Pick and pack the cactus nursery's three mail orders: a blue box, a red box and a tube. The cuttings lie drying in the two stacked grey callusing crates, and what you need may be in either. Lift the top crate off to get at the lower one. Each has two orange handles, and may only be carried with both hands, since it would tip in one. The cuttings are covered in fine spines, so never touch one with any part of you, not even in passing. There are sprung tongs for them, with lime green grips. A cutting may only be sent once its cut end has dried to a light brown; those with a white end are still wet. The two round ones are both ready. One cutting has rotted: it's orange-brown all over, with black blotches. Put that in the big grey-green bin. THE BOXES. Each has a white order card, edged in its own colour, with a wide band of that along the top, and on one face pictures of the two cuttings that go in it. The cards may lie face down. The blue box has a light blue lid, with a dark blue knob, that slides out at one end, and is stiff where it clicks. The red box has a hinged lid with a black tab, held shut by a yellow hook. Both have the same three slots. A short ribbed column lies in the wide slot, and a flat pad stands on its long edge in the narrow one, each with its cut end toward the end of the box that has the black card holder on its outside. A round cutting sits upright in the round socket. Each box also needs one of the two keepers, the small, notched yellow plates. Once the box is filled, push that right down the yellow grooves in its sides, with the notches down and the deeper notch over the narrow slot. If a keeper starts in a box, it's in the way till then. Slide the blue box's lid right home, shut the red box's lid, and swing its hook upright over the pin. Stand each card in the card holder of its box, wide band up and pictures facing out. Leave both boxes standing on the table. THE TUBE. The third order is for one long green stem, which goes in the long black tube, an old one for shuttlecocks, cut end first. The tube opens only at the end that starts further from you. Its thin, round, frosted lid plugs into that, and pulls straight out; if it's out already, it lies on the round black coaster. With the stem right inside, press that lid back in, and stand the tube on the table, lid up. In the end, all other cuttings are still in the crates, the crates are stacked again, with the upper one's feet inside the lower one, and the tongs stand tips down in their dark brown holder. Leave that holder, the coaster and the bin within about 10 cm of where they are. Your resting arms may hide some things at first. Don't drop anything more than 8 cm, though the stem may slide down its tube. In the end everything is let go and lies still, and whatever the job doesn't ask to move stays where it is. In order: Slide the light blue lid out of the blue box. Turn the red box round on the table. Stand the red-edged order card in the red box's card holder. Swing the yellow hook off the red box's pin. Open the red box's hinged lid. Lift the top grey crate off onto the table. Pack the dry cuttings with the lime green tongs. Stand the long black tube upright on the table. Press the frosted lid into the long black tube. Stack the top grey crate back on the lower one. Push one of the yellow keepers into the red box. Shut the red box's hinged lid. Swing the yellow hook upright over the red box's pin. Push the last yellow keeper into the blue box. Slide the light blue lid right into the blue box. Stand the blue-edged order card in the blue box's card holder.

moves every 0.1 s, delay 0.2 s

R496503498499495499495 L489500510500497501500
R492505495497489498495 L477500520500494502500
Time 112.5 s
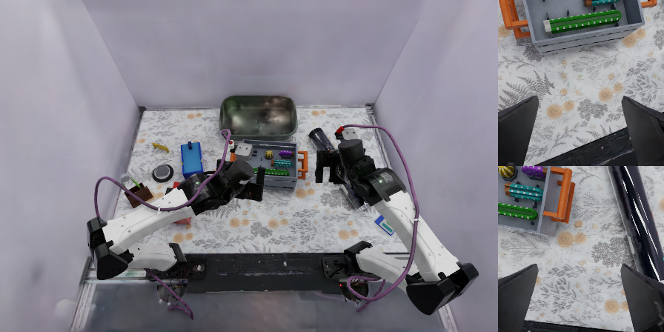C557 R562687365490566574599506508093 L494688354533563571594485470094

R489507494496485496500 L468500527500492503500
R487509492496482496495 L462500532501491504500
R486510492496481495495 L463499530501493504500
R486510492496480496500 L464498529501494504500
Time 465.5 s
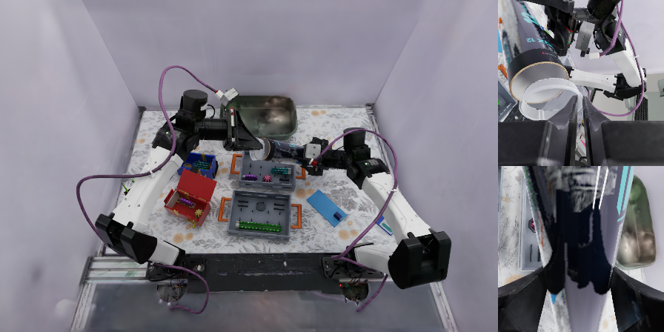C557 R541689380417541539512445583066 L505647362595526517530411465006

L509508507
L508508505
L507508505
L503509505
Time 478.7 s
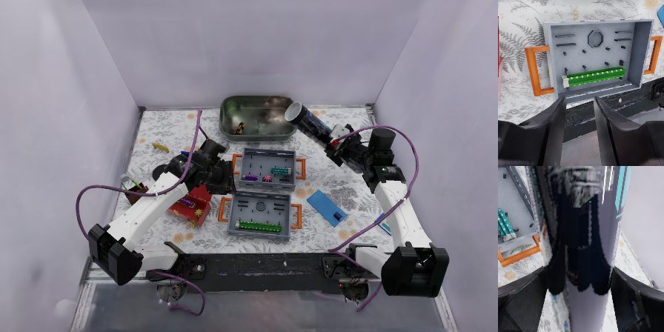C557 R567683392442531575557449565066 L479701353532587538595470489031

R530495516505517505490 L480530502509498517500
R531495517505517506490 L479531502509499518500
R533494517506518506490 L479531503510498518500
R532495517505517506490 L480529504510499517500
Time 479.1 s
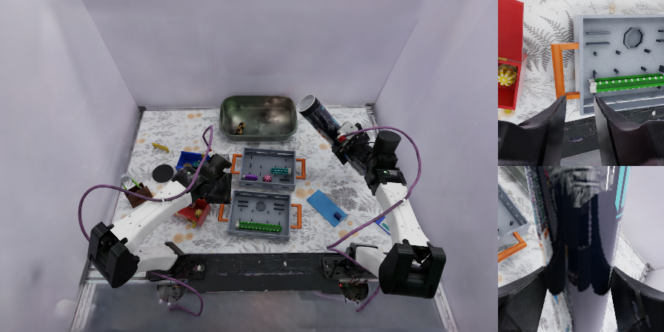C557 R574684395451526583568451555066 L474713351517589542599487489031

R535497518505519507490 L485517505508499512500
R538498521506520508490 L491503508507498506500
R543499522507522509490 L496496509506498503500
R546499523508523510490 L497496506504499502500
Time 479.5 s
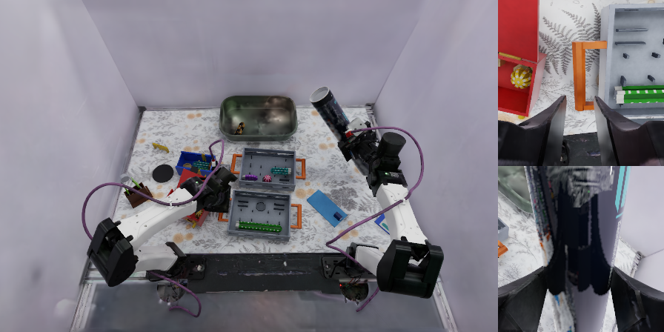C557 R582683399462520590578455543066 L470721350505589546599500489031

R546496522510523511490 L497497504503499502500
R546493522511523511490 L497497502502500502500
R546491521512523511490 L497497502
R547490521513523512490 L498498501
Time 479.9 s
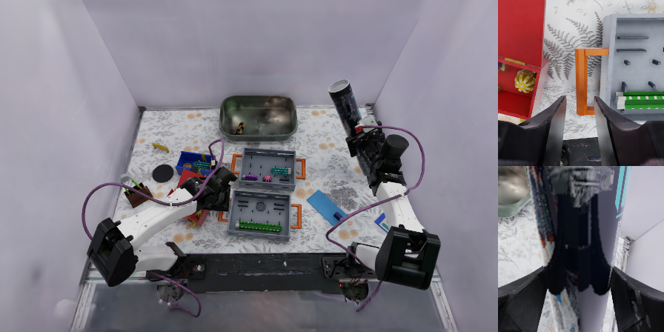C557 R592685404478513597589462526066 L469720351504588548599501490031

R547490519514523512490 L499498500
R547491518515522512490
R547490517515522512490
R548488517516522512490
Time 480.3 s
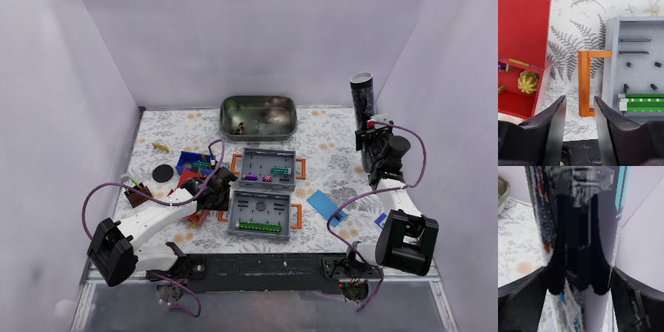C557 R603686410494504600595471507066 L469720352503587549599502490031

R548487516517522512490
R547485515518521511490
R537482511516517508490
R534479510517515507490
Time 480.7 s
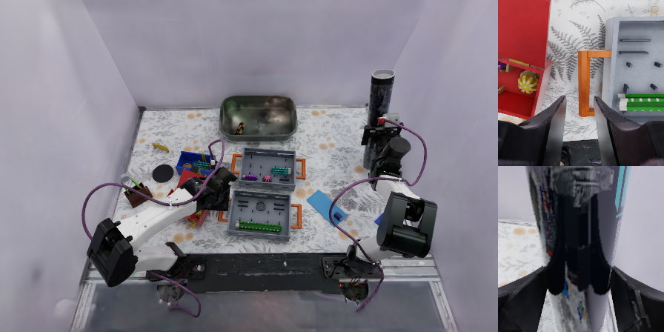C557 R614689415511496599598482489066 L469720352503587549599502490031

R531474509517514505490
R531475509517513505490
R529477508514512504490
R525479506513511503490
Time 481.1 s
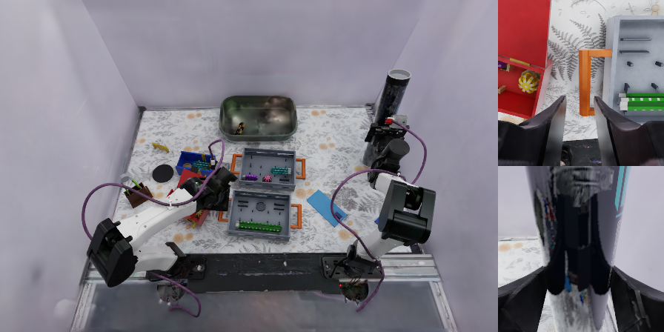C557 R620689417521489597597491478066 L469720351503587549599502490031

R521481505511509502490
R518485504510508501490
R517489504509507501490
R517490504509507501490
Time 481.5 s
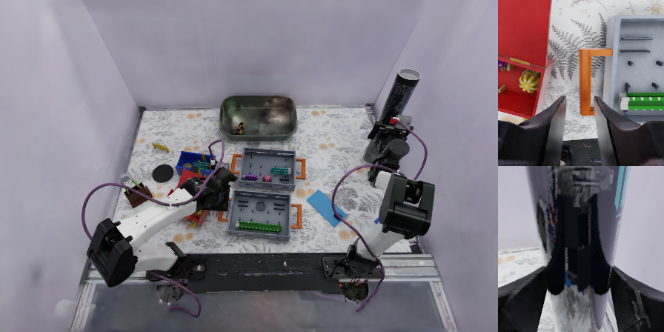C557 R624689419526485595596495473066 L468720351503587549599503490031

R517491503508507501490
R515489502507507500490
R514486501507506500490
R512485501506506499490
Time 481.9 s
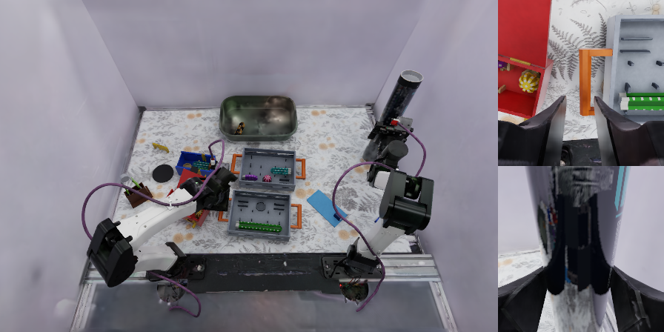C557 R625691420528483594596497471066 L469720351503587549599503490031

R511486501506505499490
R511488501505505499490
R511489501505505499490
R510490501504505500490
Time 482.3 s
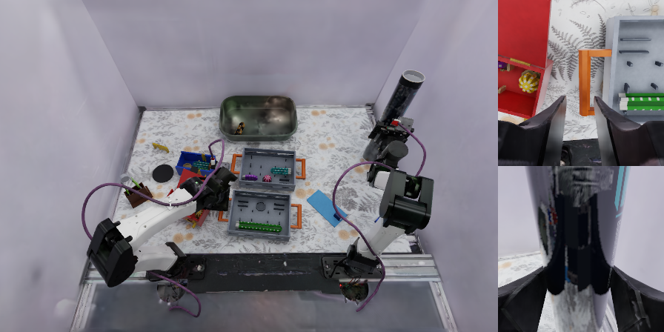C557 R626690419529481594595498470066 L469720351503587549599502490031

R508491501503504500490
R504493500
R501497500
hold
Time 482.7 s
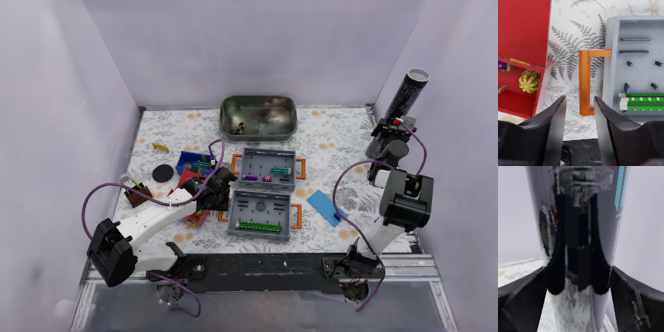C557 R628687420533478592594499466066 L469720351503587549599502490031

hold
R499502500
R499502500
R499502500
R499502500
R499502500
R499502500
R499502500
R499502500
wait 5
R499504500501499500490
R499507500503499500490
R499510500505499500490
R499511499505500500490
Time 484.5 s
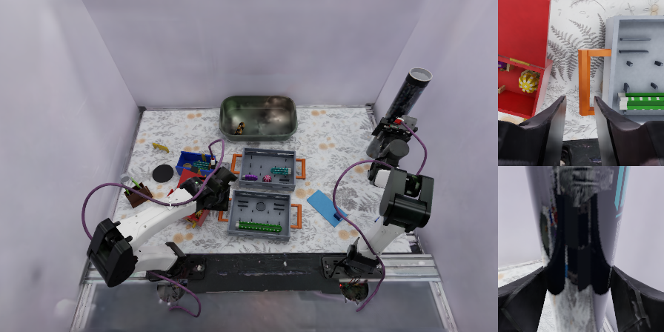C557 R629687420534477591594499465066 L469720351503587549599502490031

R499511498504500499490
R498508497504500499490
R499504497504500499490
R499507497
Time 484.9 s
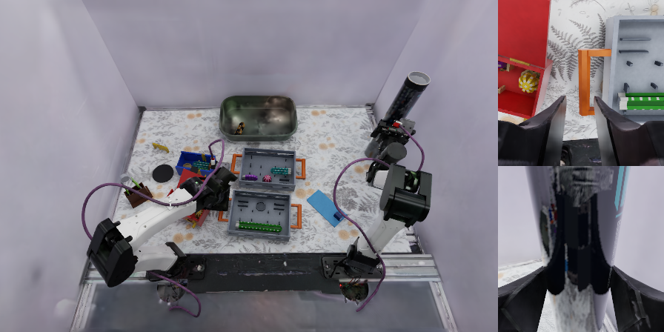C557 R629690421533475591594500466066 L469720351503587549599502490031

R499510497
R499509497
R499511497
R499511497
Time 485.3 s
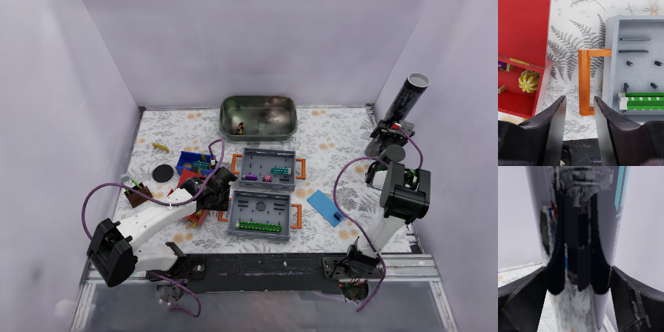C557 R629692421533473590594500466066 L469720351503587549599502490031

R499510497
R499512497
R499512496
R499510496
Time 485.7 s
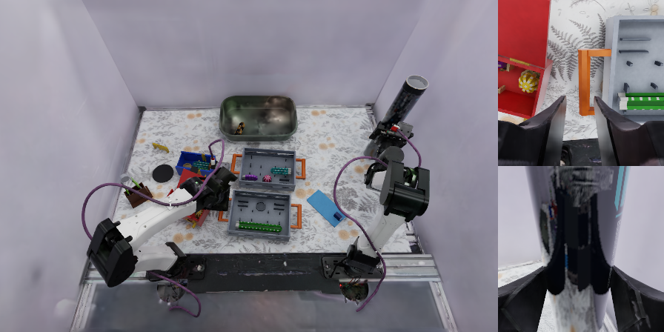C557 R629694421533473590594500466066 L469720351503587549599502490031

R498511496
R499511497
R499510497
R499509497
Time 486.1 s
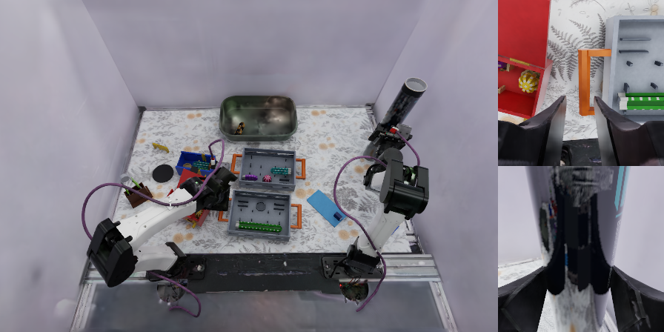C557 R629696420533473590594501466066 L469720351503587549599502490031

R498507497
R498507497
R498507497
R498506497
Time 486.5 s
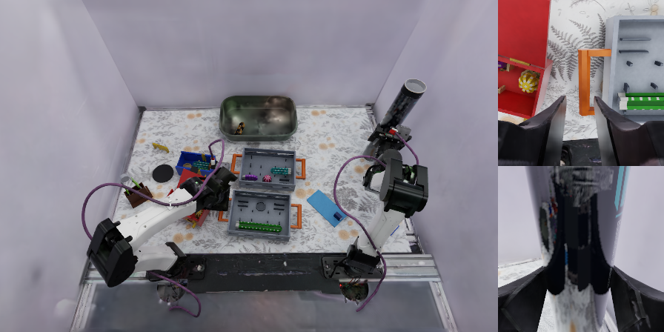C557 R629696421533472590594501466066 L469720351503587549599502490032

R499506497
R499506498
R499506499
R500506500
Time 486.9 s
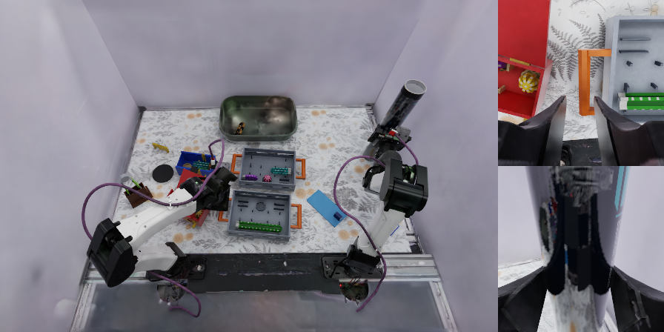C557 R628696420533471590594501466066 L469720351503587549599502490032

R500506501
R500506501
R500506501
R500506501
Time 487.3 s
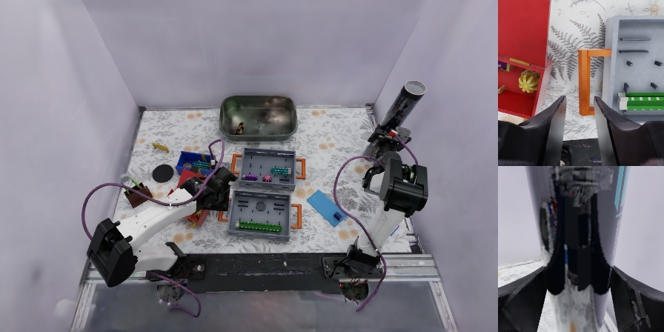C557 R628696419533470590594501466066 L469720351503587549599502490032

R500506501
R500506501
R500506501
R500506501
R500506501
R500500500500500500490
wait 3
R500500500500500500528
R500500500500500500528
R500500500500500500525
R500494499
R500490499503500499500
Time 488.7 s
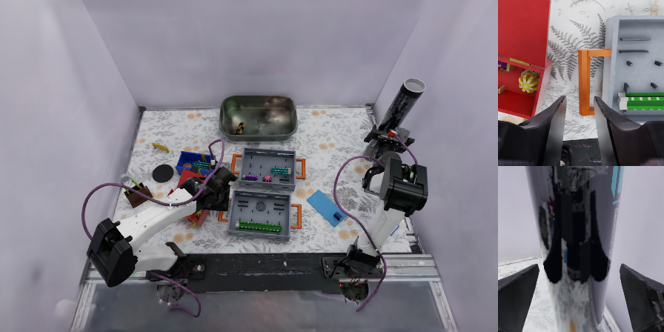C557 R628699420533473590594501466093 L469720351503587549599502490032

R500490499503500499500
R500490499503500499500
R496486491496500502500
R493482483488500505500
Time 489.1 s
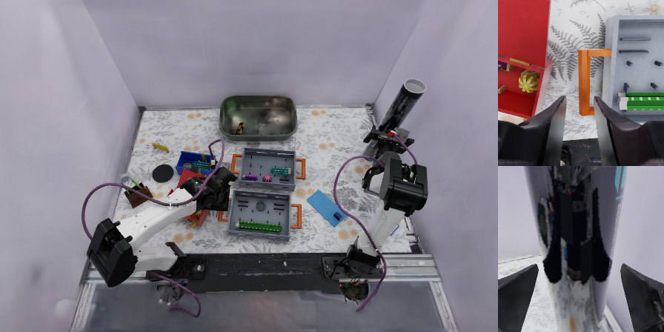C557 R628699420533473590594501466093 L469720351503587549599502490032

R490479474481500507500
R488479470478500508500
R488498469472500511500
R488519469466500513500
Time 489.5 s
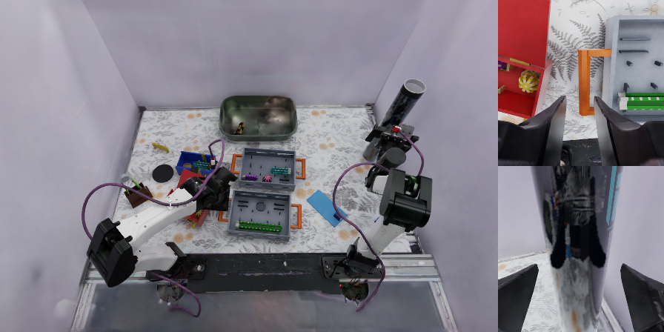C557 R626686413534479592594501466093 L469720351503587549599502490032

R482530469464498516500
R476526468467496517500
R468525468472493518493
R463527468476491518493
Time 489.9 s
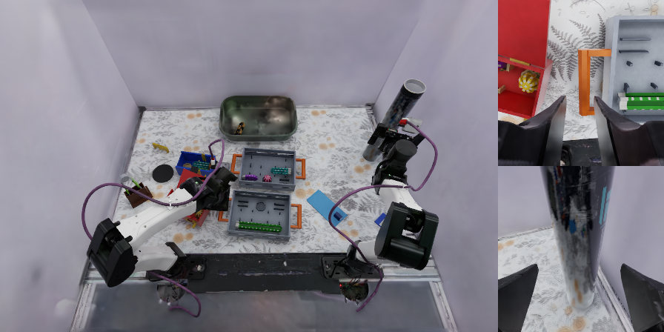C557 R622687404534508594594502465093 L469720351503587549599502490032

R464526475481491516494
R462524476483491515493
R460519476484492514494
R461513477486492513500
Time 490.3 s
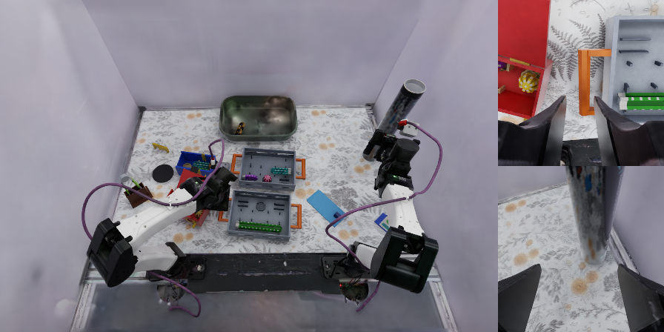C557 R613694395525530592595510470085 L469720351503587549599502490032

R460510475487492512493
R461509475487493511494
R460510474486493511495
R459510473485493510493
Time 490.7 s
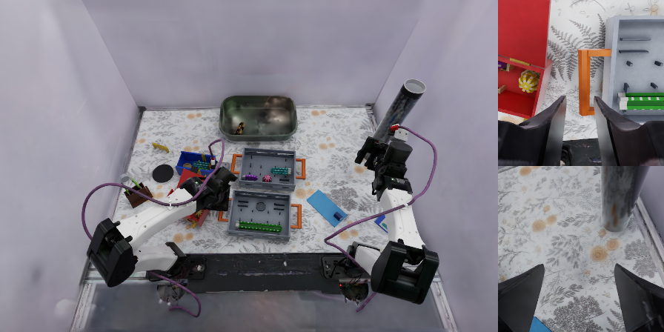C557 R602699388514545588595517475074 L469720351503587549599502490032

R460510472485494508493
R460510471485495507495
R472506478489497505500
R476506478489499503493
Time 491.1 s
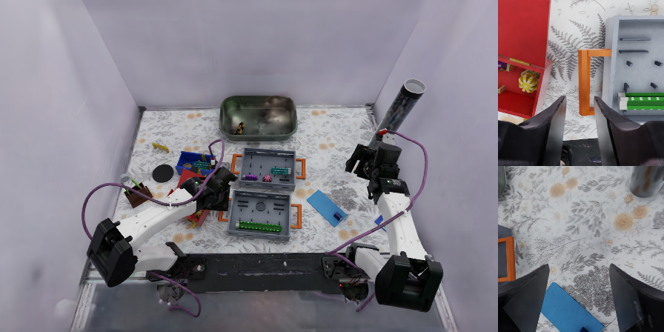C557 R589703380502558582596523482068 L469720351503587549599502490032

R476506477488500502493
R470507474487499501495
R476503480490499500500
R479504479491501499494
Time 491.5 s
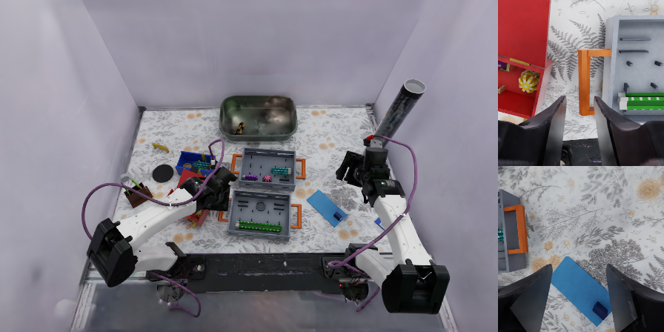C557 R579707373496567574596524484061 L469720351503587549599502490032

R479505478490501498494
R473506474489500497495
R480503480492501497500
R482504481492502496493
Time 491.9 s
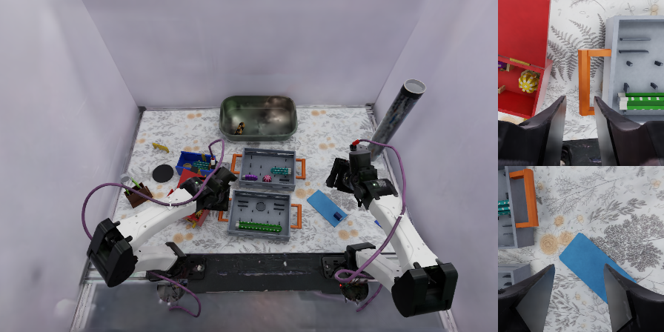C557 R569711366492575566596523486056 L469720351503587549599502490032

R481507480492503494493
R475509477490502493495
R481505482493502494500
R484505483494504493493
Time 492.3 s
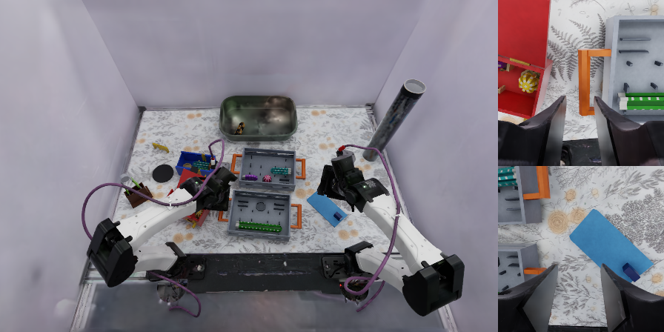C557 R560714359491580559598519489049 L469720351503587549599502490032

R483505482495504492493
R477506480495502491495
R482505483496502492500
R489503487498504492493
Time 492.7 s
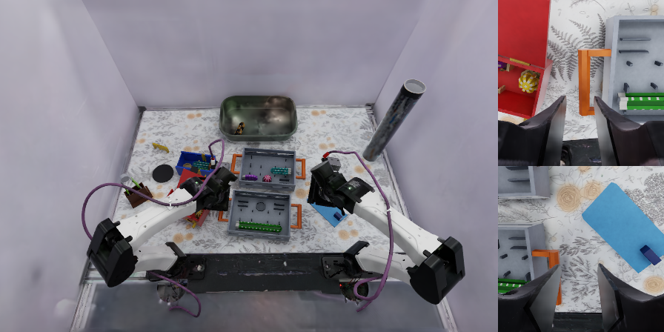C557 R551717353494585553599513491042 L469720351503587549599502490032

R492501490499504492493
R492500491500503492495
R492500492500502493500
R496499495501503493500
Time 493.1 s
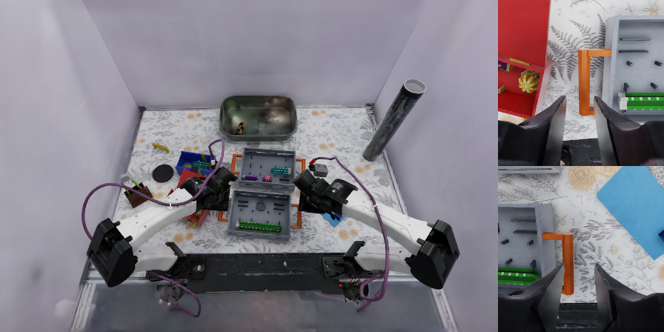C557 R545720348497587549599508491036 L469720351503587549599502490032

R498498497501503494500
R499497498501502494500
R500497498501502494500
R500497497501501494500
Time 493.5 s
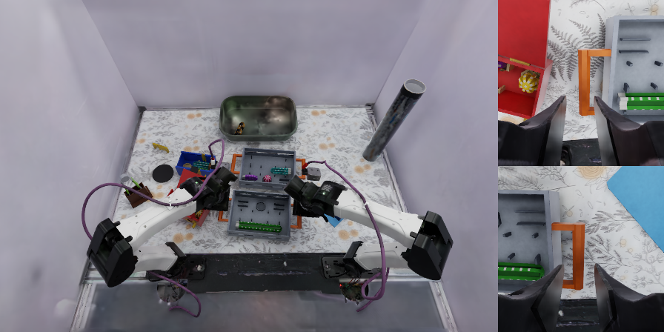C557 R542721346500588548599505491036 L469720351503587549599502490032

R499497497501501494500
R501497499501501494500
R504496501502501494500
R506495502502502495500
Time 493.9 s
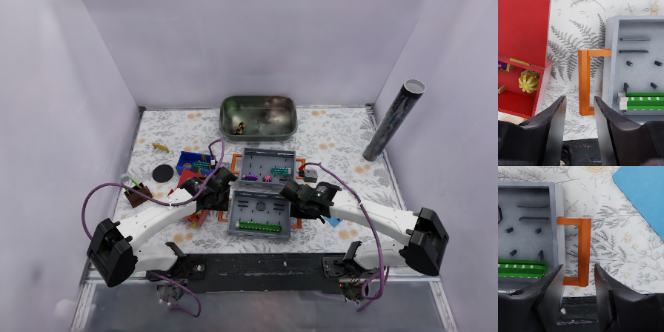C557 R540722344501588547600504491036 L469720351503587549599502490032

R506494502502501495500
R506494502502501495500
R506494503502501495500
R505496502502501496500
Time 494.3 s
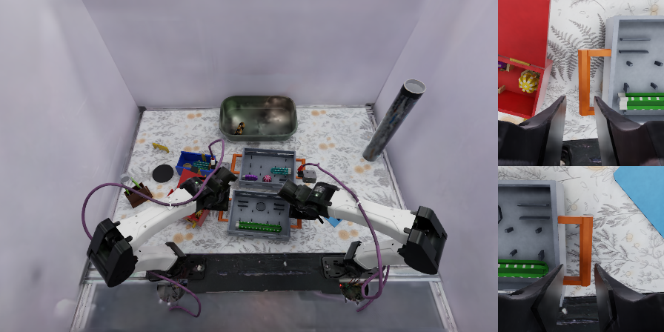C557 R540722344502588547600503491036 L469720351503587549599502490032

R505498501501500497500
R504500500
hold
hold
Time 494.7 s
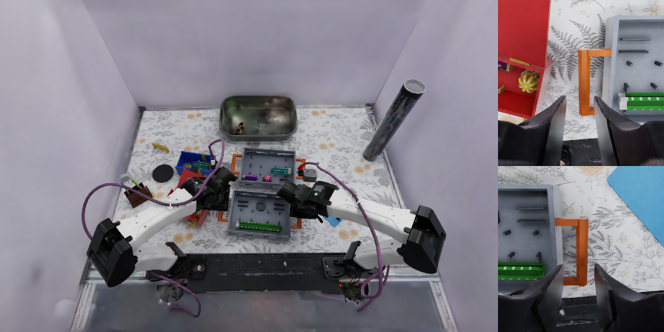C557 R541721344505587549599500490036 L469720351503587549599502490032

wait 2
R500509501 L502510501
R500516502 L503517502
R500522502 L503523502
R500523501 L501526500
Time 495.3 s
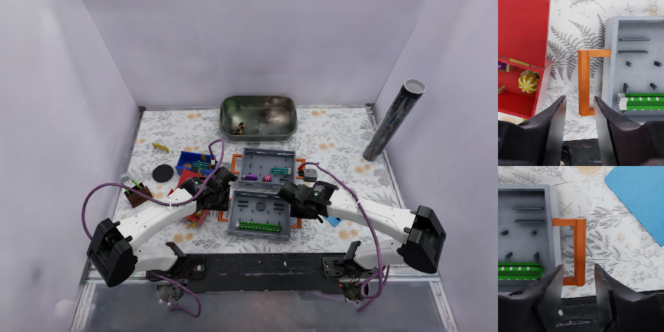C557 R541721345505587549599500490036 L470720352504586550599501490032

R499521501 L499526498
R499518502 L499522498
R499517501 L499521498
R500517500 L498520497
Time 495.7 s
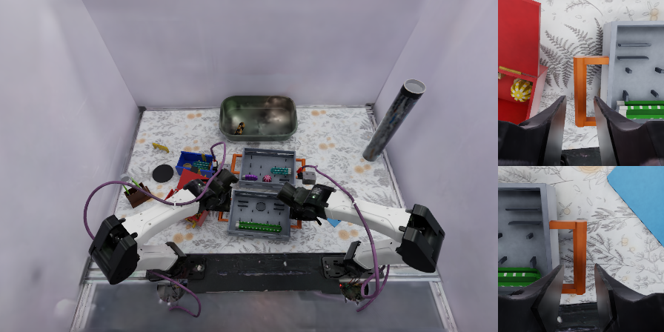C557 R541726345505587549600500490036 L470725353504586550599501489032

R500514500 L498518497
R501514500 L497518496
R501515500 L497518496
R501515500 L496518495
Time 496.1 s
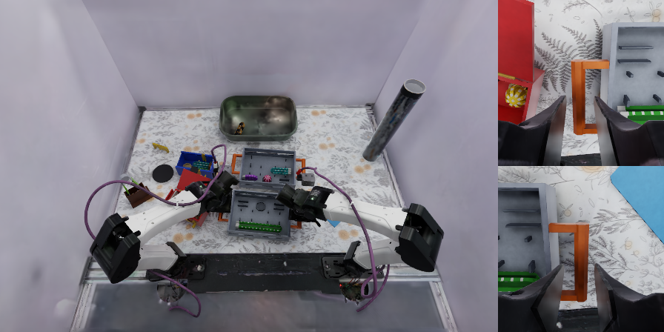C557 R541728345505587549600500490036 L471727353505586551599501489032

R502513499 L496516495
R501510500 L496514495
R502508499 L496512495
R502508499 L495512495498500502500
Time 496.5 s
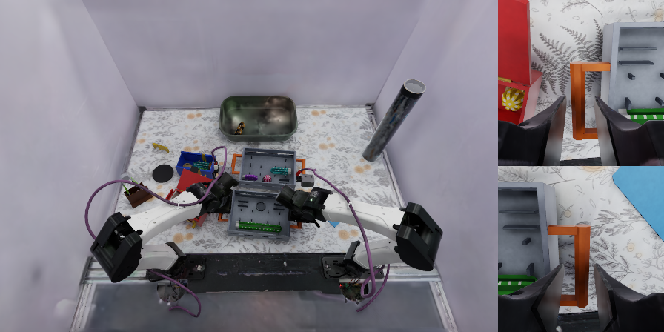C557 R540730345505587549600500490036 L471729353505586551599500489032

R503508499 L495512494498500503500
R502506499 L495512494498499503500
R501503500 L495510495498500502500
L496506498
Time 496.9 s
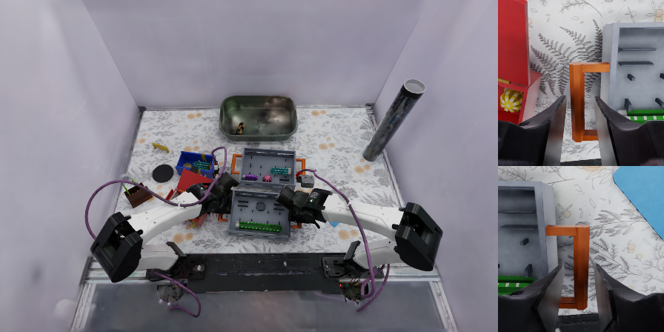C557 R541732345505587549600500491036 L471730353505586550599501489032

L497502500
hold
hold
hold
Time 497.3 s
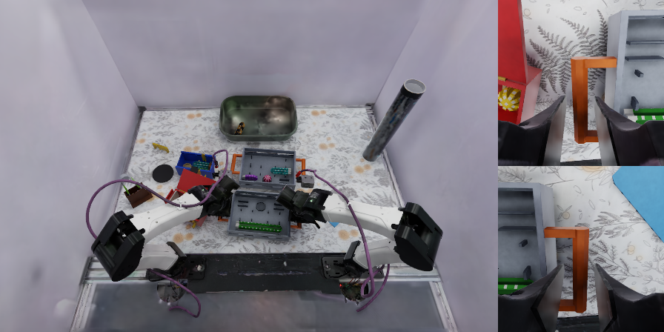C557 R541732345505587549600500491036 L470732352504587549599502488032

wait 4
R500501499500501500464 L500499500500499500468
R500501499500501500464 L500499500500499500468
R500501499500501500476 L500499500500499500478
R499500499500501500485 L501499500500500500485
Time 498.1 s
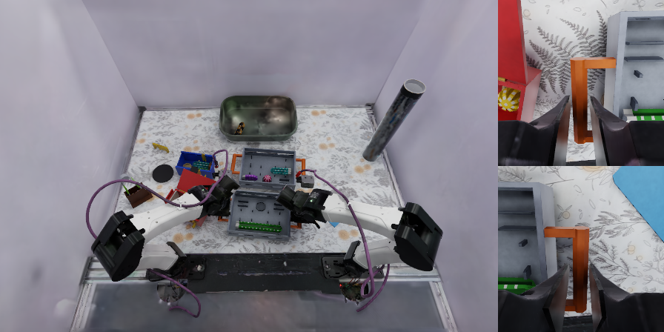C557 R541732345505587549600499491015 L470732352504587549599502489015

R499500499500501500485 L501499500500500500485
R499500499500501500485 L501499500500500500485
R499489499 L500487501
R499477499 L500476501
R499463499 L501462501
R499450501 L502450501
R500443501 L502443502
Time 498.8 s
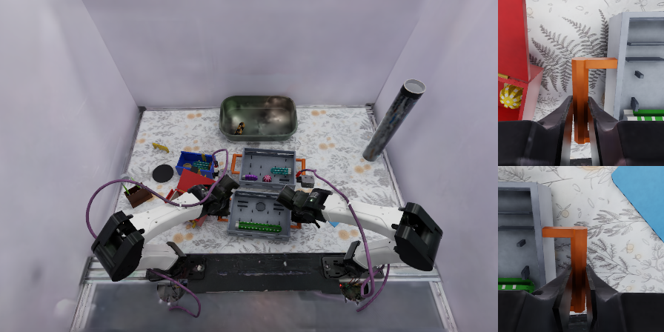C557 R541730345506588548600499490015 L470730351502588548599503490015

R500440502 L502441503
R502450516 L505451516
R505461530 L508462529
R504475528 L509476529
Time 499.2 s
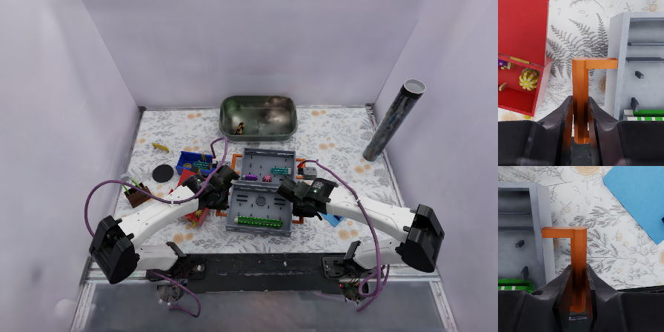C557 R541715345507588548600498490015 L470715352502588548599504490015

R505486533 L510488534
R504490537 L509492537
R503490537503499501490 L509491537
R504488543504499501490 L510490544503501499490
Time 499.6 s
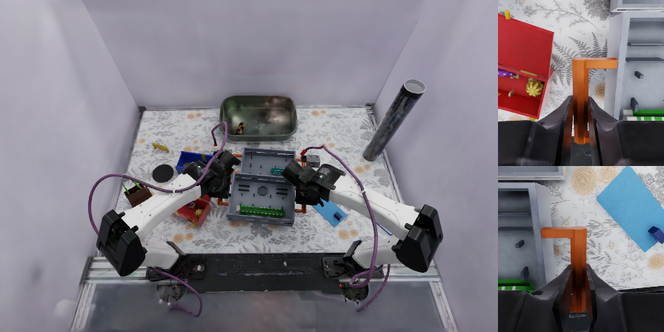C557 R543712354506589546599498490015 L472711360502588547600503491015

R504488545504499501490 L510489546503501499490
R503487541505499501490 L509489542504501498490
R504487545505499501490 L510489546504501498490
R504487546505499501490 L510489547504501498490
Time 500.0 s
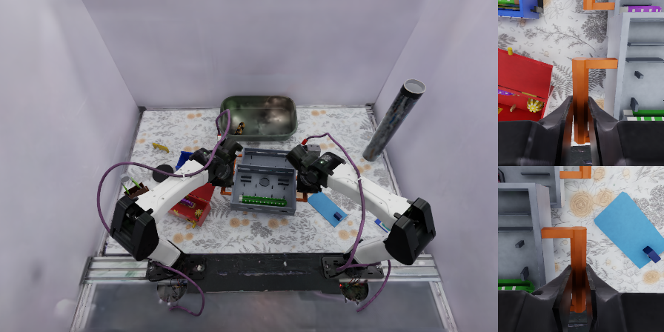C557 R546712365506589545600498490015 L474711371501589546600503491015

R503486542505499501490 L510488543504501498490
R503487545505499501490 L510488546504501498490
R502487542505499501490 L509489543504501498490
R502486541505499502490 L509488543504501498490
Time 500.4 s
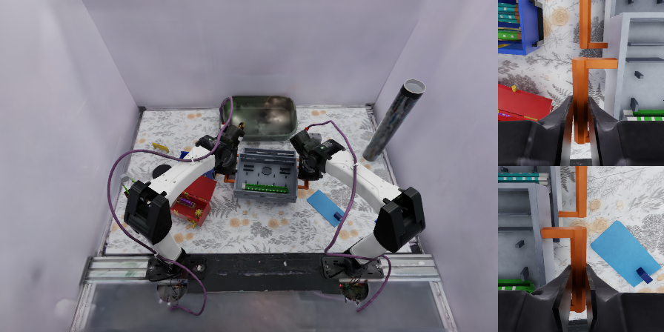C557 R548712376506589545600498490015 L476711382501589546600503491015

R502489538505499502490 L509490540504501498490
R500491531505499502490 L507492533504501498490
R499491527505499502490 L506493528504501498490
R498490525505499502490 L505492526504501498490
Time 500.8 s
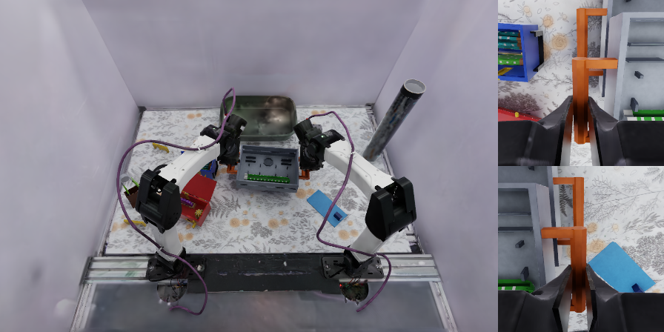C557 R550712386506589545600498490015 L478711392501589546600503491015

R497488521505499501490 L505491522504501498490
R497488519505499501490 L505491521504501498490
R497490517505499501490 L504493518504501498490
R497492516505499502490 L504494518504501498490
